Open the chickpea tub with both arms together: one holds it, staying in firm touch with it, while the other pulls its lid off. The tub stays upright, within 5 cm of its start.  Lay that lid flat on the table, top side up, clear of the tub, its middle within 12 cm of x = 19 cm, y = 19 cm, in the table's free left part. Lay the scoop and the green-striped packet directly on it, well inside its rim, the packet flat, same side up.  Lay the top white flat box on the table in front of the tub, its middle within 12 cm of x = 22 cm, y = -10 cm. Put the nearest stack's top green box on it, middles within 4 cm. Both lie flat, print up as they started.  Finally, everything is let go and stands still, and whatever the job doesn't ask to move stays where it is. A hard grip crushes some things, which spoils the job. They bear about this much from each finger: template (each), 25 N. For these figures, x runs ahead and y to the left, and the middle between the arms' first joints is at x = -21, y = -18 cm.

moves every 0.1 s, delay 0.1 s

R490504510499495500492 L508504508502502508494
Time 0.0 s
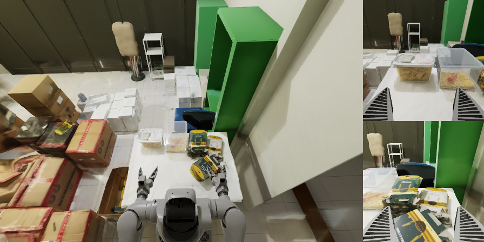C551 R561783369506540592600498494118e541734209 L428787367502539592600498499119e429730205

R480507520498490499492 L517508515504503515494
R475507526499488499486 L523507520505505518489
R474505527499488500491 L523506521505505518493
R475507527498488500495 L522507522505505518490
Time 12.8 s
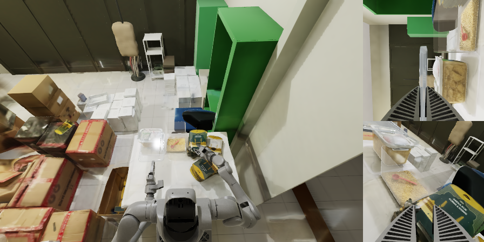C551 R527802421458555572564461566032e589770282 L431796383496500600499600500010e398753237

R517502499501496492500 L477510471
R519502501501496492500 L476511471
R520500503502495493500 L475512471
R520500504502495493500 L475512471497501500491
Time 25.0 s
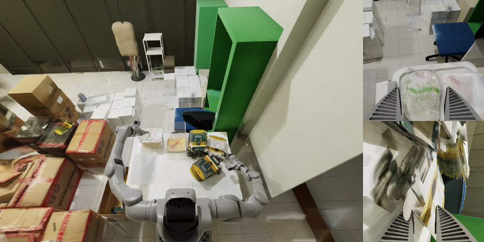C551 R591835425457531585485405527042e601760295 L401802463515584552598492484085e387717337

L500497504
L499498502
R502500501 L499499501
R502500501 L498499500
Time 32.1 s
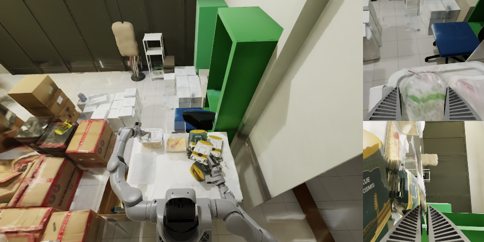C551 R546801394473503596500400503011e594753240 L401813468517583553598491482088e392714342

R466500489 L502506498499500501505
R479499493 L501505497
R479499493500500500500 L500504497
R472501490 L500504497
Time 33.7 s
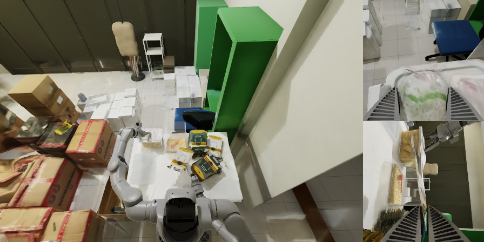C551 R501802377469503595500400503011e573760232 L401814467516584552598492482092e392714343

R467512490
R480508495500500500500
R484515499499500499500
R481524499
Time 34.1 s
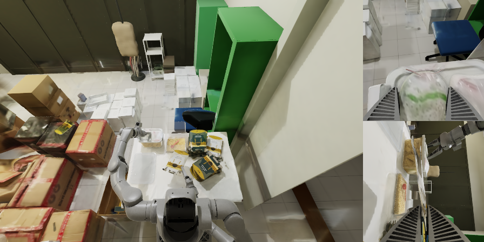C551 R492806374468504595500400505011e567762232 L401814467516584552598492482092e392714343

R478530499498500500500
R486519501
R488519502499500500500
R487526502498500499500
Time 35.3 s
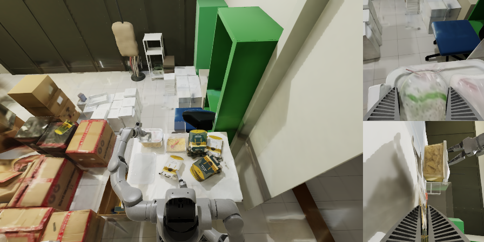C551 R481830375469511594497401511011e553768239 L401814467516584552598492482092e392714343

R498507499499500500500
R497506499
R497506499
R498507499498500500500
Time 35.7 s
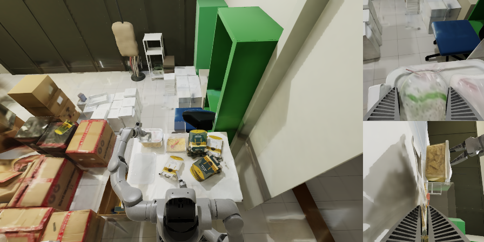C551 R481832375469512594497401512011e552769240 L401814467516584552598492482092e392714343

R498506500
R498504500
R498502499
R498501499
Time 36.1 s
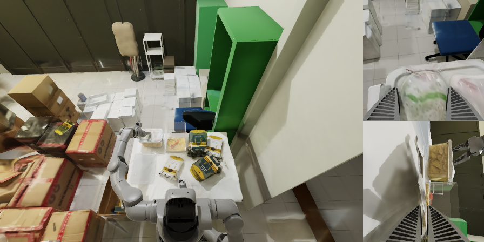C551 R481834375469513594497401513011e552769240 L401814467516584552598492482092e392714343

R498501499
R498501499
R498500499
R498500499
hold
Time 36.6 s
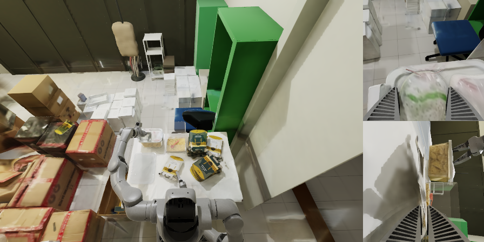C551 R480835375469513594497401513011e552769240 L401814467516584552598492482092e392714343

hold
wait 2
R499500500500500500512 L500500500500500500484
R499500500500500500512 L500500500500500500484
R500500500500500500508 L501500500500500499491
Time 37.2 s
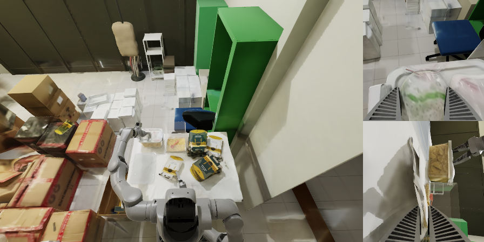C551 R480835375469513594497401513020e552769240 L401814467516584552598492482084e392714343

L501499500500500499493
L501499500500500500493
L501499500500500500493
R500502502493500497500
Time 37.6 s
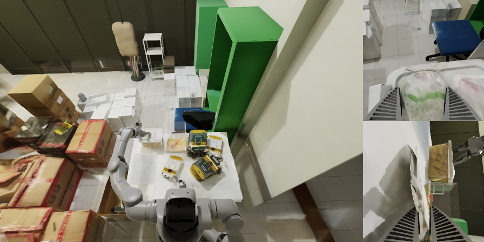C551 R480835375469513594497401513020e552769240 L401814467516584552598492482084e392714343

R499505504486500495500
R501501500486500495514 L501497499
R503501495487500496514 L501494500
R506501486491499497508 L500492500
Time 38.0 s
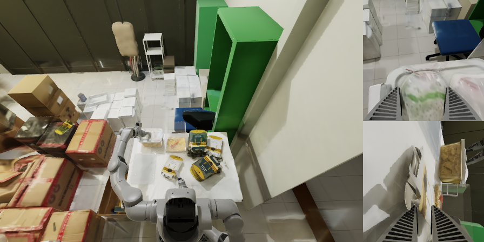C551 R480837375470533589490406532032e555768238 L401814467516584552598492482084e392714343

R508499480495499498500 L500490501
R511494477496498498500 L500486500
R513486478497498499500 L501483499
R512481487500497499500 L500485499
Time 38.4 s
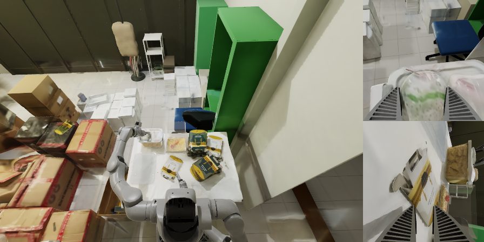C551 R482834369469538587488408537032e559765235 L401811466516584552598492482084e391713342

R511484494 L500490499
R509486498 L500493500
R507488499500499500500 L501494500
R506491500 L500494500
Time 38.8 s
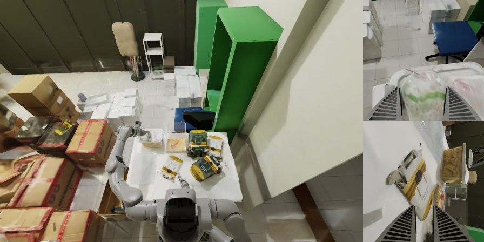C551 R485828366466538586487408536032e565762232 L401808466516584552598492482084e390712341

R506494499500499500500 L500495500
R505495499 L500496500
R505495499 L501496501
R504496499500499500500 L501496501
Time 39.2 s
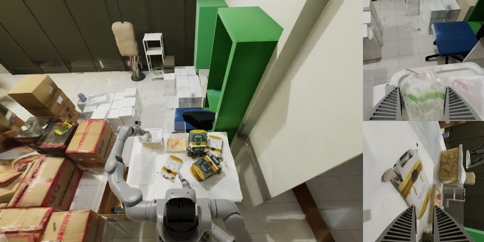C551 R486825366465537586487407535032e568761231 L401807466516584552598492482084e389712341

R505496500 L501495501
R505496500 L501495501
R503497500 L501496501
R503500499 L500497501
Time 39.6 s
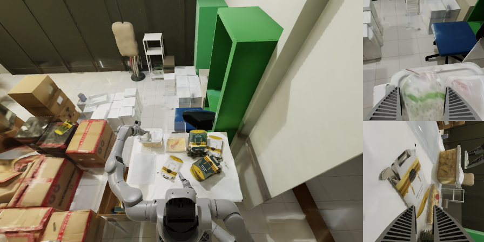C551 R487823366464537586487407535032e570760231 L401806465516584552598492482084e389712340

R503501500 L501497501e498495500
R503501500 L501497501
R503501500 L498496503
R503501500 L500498502
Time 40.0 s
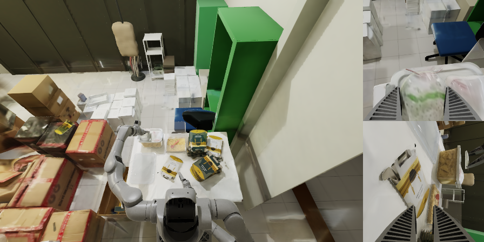C551 R487823366464537586487407535032e570760231 L401805465516584552598492482084e389711340

hold
hold
hold
hold
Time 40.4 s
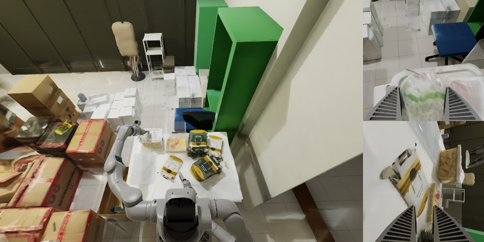C551 R488823366464537586487407535032e570760231 L401805466516584552598492482084e389711340

hold
hold
hold
R508489498503500501500 L499501485501498500490
R517478496506501502500 L497502470503496500490
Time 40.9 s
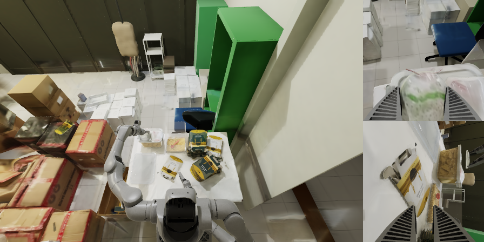C551 R488822366464537586487407534032e571759230 L402804466516583553598492483084e387711339

R520474494506501502500 L493512457501496500490
R524478494505500502500 L492518453500496501490
R527480495506500503500 L493514456501495501490
R526483494506499502500 L494513457501496501490
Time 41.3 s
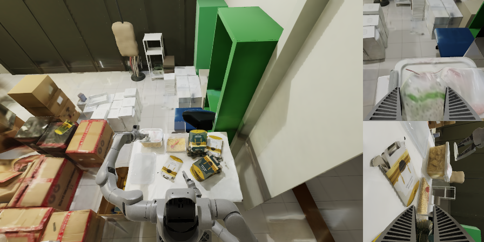C551 R497813365464528589491404527032e579753228 L401803453513580558599492489084e377717323

R527488494504499502492 L494515457500496501490
R529492495504498503492 L494514458500496500490
R528494494504497503494 L495514459500496500490
R529499494503496502500 L493517459500497501490
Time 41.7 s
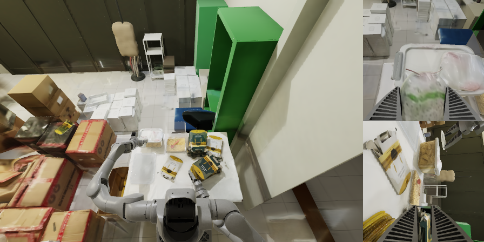C551 R509807365462520590495402519024e590746228 L400805438510578561599491495084e371717308

R531502494502496502500 L494520459499498501490e493497468
R530504494502497502500 L494521459498498501490e495501470
R529505494502497502500 L498533455495499500490
R531504495503496502500 L499535455495500500490
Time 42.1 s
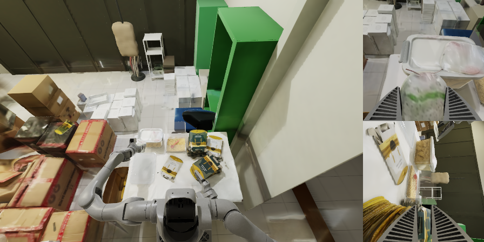C551 R524806364458514590499401515024e600739232 L397810424507578562600492499084e368715295

R531504495503496502500 L497528461496500501490e498505476
R532505495502497502500 L498532459495500501490e498520474
R533505496502497502500 L499536457494500500490
R532504496502497502500 L499534459495500500490
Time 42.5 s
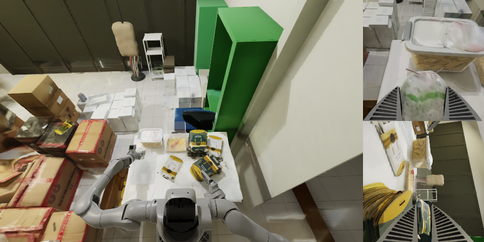C551 R535806364454509588501401511024e605735235 L397816413507579561600492499084e368716287

R533504496502497502500 L498530461496500500490e501522472
R534504497503497503500 L498530461496500500490e502524471
R533505498503497502500 L499529462495500499490
R534507501503497502500 L499527469496501500490
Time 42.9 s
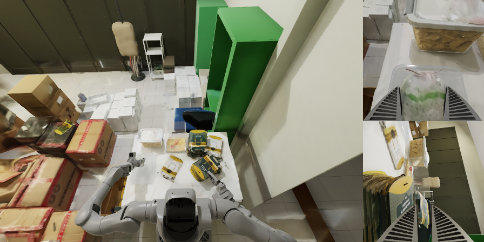C551 R548807362450504586505400507024e609733240 L396826400507582557600492500084e368722278

R535509502503497502500e496519510 L498525475497501501504
R527509501503498502500e491521505 L499518483499500500490e502509488
R517513503 L499513490500500500493e502508491
R509519502 L499510494500500500493
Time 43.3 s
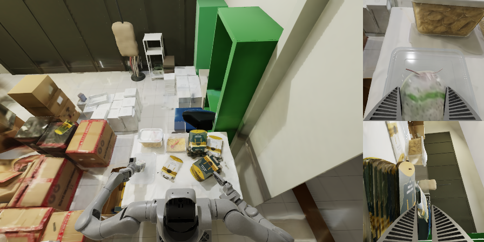C551 R560811362447500585508400504024e608739243 L396834392507583555600492500084e369725273

R507518503501499500500 L499509495500500500493
R506514504e485525505 L498508496
R504510503e484522501 L498506496
R502509504 L498506497
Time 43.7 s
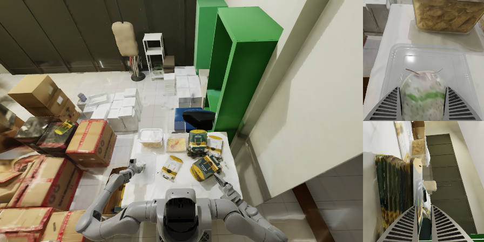C551 R562818363446499584508400504024e604746245 L396836391508583555600491500084e369726272

R499508504 L498507497
R497508504 L498507497
R497507502e489513502 L498505498
R497506502e488513501 L498505498
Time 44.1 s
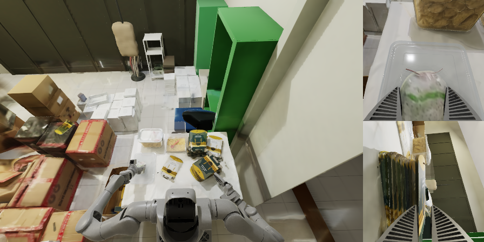C551 R562821364446499584508400503024e601751246 L396838390508583555600491500084e369727271

R499506503 L498505498
R499506503 L498505498
R499505502 L498504498
R498503500 L498502499
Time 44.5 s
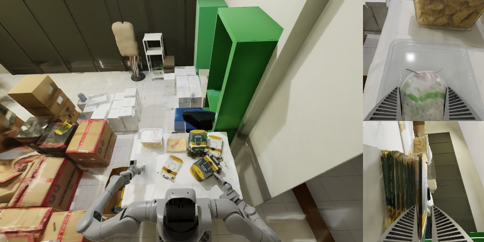C551 R562823365447499584508400503024e598754246 L396839390508583555600491500084e369727271

R498502500e494506501 L498502499
R498501499e494506501 L498502498
L498502499
L498501499
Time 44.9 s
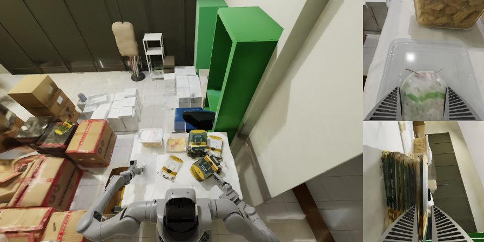C551 R562823365446498584508400503024e597755246 L396840389508583555600491500084e369727271

hold
hold
hold
hold
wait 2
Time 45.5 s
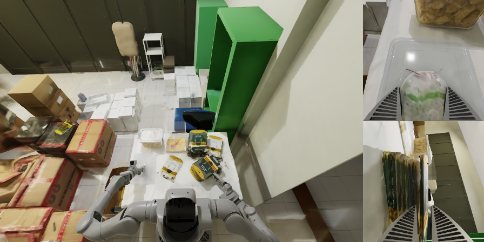C551 R561823365446499584508400503024e597755246 L396840389507583555600491500084e369727271

L500500500500500500514
L500500500500500500511
L500500500500500500508
hold
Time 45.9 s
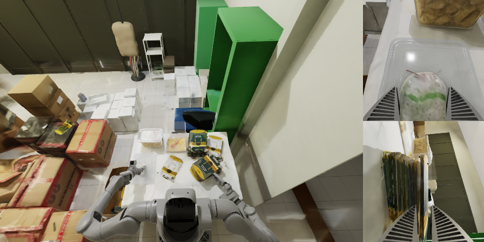C551 R561823365446499584508400503024e596755246 L395840389507583555600491500093e369727271

hold
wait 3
L500486502502500500500
L500472504505500500500
L502470501505500500500
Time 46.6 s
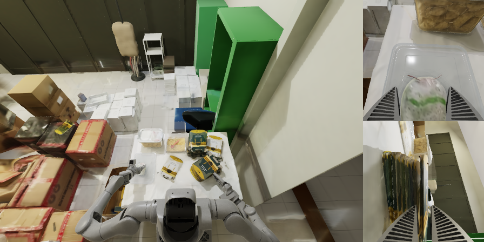C551 R561823365446499584508400503024e596755246 L395835391507581558600492500093e369726269

L503473498504500500500
L503486497
L503500495
L502503496
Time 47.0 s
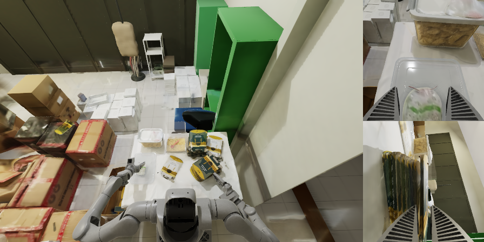C551 R561823365446499584508400503024e596755246 L395825393507578562600492499093e369725264

L502503497
L502503497
L502502497
L502502497
L502501498
hold
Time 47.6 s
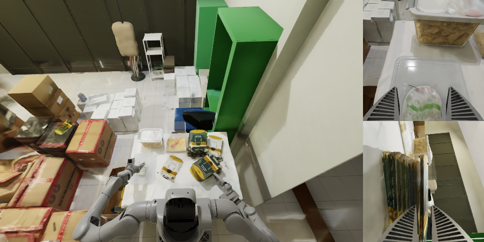C551 R561823365446499584508400503024e596755246 L395826392507578562600492499093e369725264

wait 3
L513493500
L526486500
L534481502
L522485504
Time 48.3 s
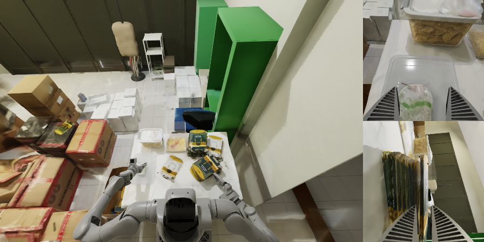C551 R561823365446499584508400503024e596755246 L402823391506579561600492500093e369725265

L522484505
L527483503
L533479504
L521483506
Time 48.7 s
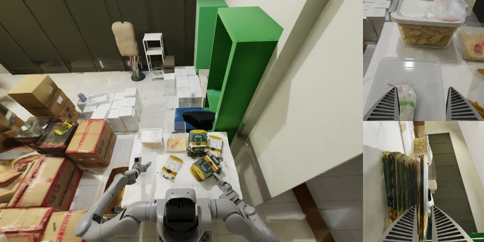C551 R561823365446499584508400503024e596755246 L412819390507580560600492500093e369726268

L522483508502500499500
L529485506501499498500
L535481508501499498500
L521483510
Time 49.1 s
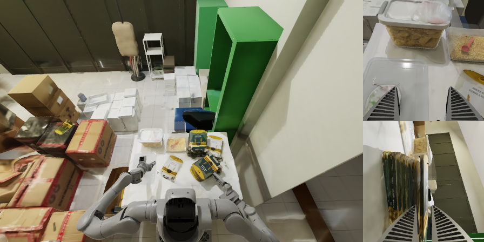C551 R561823365446499584508400503024e596755246 L424815390508580559600490500093e369727274

L521484512502499498494
L530489507500498496494e500495527
L536485511501498495500e501496533
L519484513502499498500
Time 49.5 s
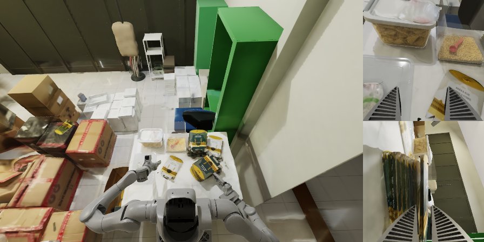C551 R561823365446499584508400503024e596755246 L436813390510581558599486502087e369726284

L521485514502498497494
L530492509500497495494
L528481520502496495500
L515475526504497497500
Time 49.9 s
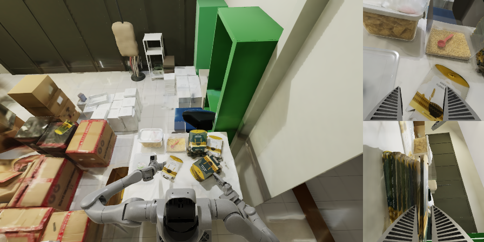C551 R561823365446499584508400503024e596755246 L448815387515583554598480504081e369720297

L519474527505497497493
L529481520503497496493
L535476525503496495500e513477551
L525472530505496497500e515468552
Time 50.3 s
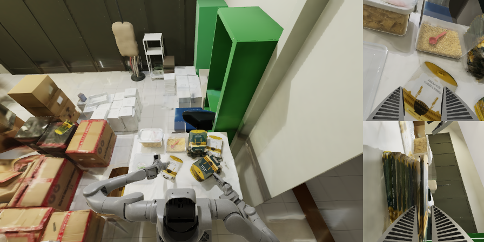C551 R561823365446499584508400503024e596755246 L459815388519584551596473507074e372714313

L530472529505496496494e524463560
L536472530505496495494e530465560
L541472530504496494500e534471556
L530474528505497496500e525479536
